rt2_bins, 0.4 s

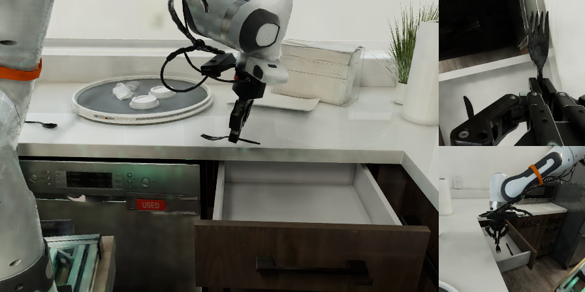R 423 -384 283, 9 24 -97, 92 -39 -1, 7. Camera -494 -238 667, 91 -11 -40, -12 -99 0

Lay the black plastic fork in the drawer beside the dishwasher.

0 97 106 125 128 127 138 255
